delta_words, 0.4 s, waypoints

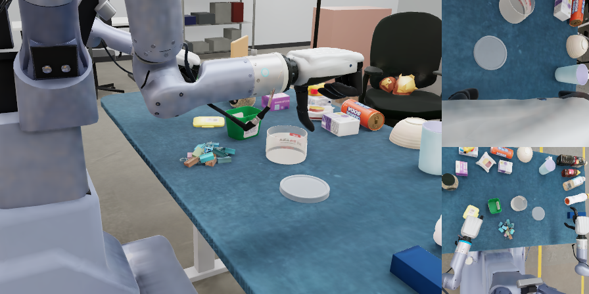R 186 203 671, 23 80 56, 75 -51 42, 100, tips -25 72 137, -35 160 140, -32 79 89, -45 82 71, -59 81 57. L -82 306 1137, 20 95 -24, 98 -20 3, 59, tips -2 87 129, 14 137 146, 18 81 91, 33 83 75, 50 82 65. Camera 413, 0 38 93, 100 0 0

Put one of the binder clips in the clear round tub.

R right 0 tipaway 0 L right 63 down 66 near 136 tipnear 1 cw 12 tipleft 13 close 2
